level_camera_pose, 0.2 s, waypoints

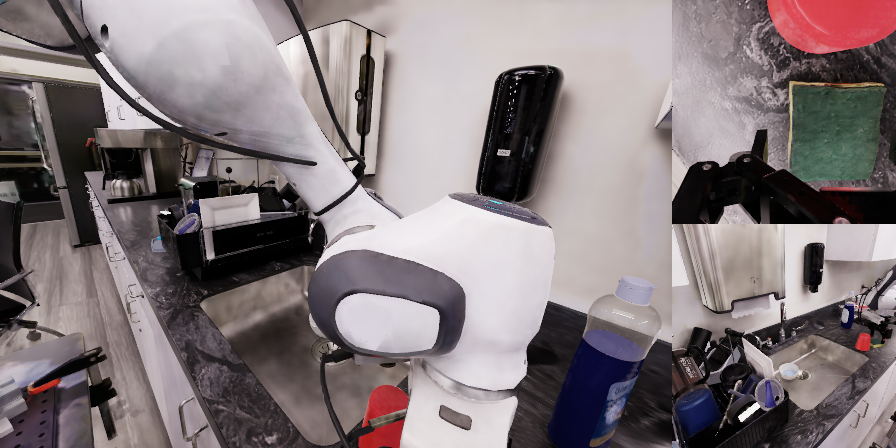R 118 385 197, -1 100 -1, 96 1 28, 83. Camera 420, 1 29 96, 100 -4 0
R530596299499600499596501528083

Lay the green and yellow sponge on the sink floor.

R531602299500600500596500527043
